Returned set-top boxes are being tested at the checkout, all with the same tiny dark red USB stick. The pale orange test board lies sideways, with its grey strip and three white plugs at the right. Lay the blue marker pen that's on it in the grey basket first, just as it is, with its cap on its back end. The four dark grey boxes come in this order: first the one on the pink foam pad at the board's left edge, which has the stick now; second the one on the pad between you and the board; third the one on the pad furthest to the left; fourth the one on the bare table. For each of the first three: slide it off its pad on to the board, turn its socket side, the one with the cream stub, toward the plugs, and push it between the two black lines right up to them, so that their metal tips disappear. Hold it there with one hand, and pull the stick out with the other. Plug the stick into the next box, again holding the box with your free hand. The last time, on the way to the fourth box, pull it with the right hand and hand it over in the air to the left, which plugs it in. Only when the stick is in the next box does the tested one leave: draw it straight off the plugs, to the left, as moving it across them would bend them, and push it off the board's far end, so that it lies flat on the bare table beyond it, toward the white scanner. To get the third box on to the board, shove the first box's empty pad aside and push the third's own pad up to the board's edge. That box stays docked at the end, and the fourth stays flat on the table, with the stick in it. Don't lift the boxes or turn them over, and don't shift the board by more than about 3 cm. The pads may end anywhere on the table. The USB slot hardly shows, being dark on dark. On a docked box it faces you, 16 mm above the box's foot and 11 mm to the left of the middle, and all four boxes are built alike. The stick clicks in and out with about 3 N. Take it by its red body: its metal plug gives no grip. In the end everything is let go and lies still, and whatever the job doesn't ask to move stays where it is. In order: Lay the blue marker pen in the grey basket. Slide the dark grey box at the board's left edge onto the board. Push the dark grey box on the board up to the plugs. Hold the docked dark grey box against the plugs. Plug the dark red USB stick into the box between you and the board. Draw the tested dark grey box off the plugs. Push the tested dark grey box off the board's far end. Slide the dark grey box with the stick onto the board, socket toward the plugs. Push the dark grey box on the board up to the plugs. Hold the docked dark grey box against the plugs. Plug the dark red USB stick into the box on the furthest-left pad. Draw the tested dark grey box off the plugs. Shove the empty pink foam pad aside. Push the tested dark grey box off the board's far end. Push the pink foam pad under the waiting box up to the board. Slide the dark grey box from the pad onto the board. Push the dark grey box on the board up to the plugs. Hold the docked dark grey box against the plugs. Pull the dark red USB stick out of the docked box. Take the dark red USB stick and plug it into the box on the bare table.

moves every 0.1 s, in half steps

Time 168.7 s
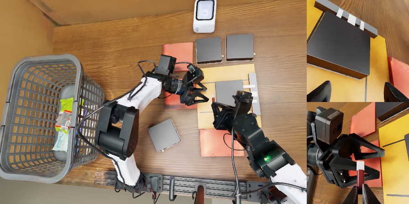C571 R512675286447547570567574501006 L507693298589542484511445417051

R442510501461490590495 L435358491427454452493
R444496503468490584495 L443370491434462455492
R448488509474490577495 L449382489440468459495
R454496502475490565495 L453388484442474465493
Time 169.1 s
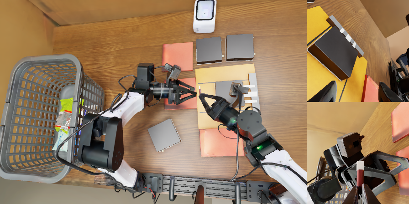C571 R502666292428517568526596503006 L497683299597524500519421441041

R458506496475488555495 L455390480438478467495
R470498494484490543495 L457398486446480469494
R475490489492488530495 L457410486448480471500
R485500489493490516495 L455420486449478473493
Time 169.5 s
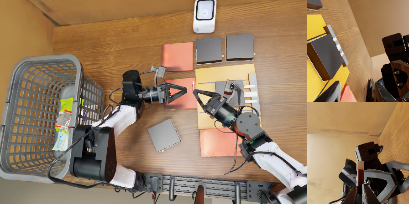C571 R498660294425500566502600503006 L489675299598512513516408464033

R491514488492492506495 L451422491449474473495
R491520488492492502495 L445418491450472471495
R491518488494492500495 L442416493452468468500
R493520488494492500495 L462426492456474472500
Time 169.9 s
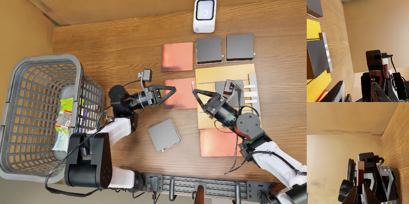C571 R497660294425498566500600502006 L481669298596504529508401487027

R493520490494492500495 L485436491463480478500
R493518490496494498495 L514450493479486485500
R498514492 L532456494495490490500
R500510494 L549458487506500494500
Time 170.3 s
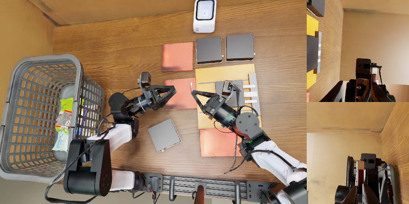C571 R496661293423499564499600501006 L482668298593503537501400506027

R502510496 L557458481510506497500
R502508496 L539458484512506497500
R502506498 L520456491514504497500
L506454494516502497500
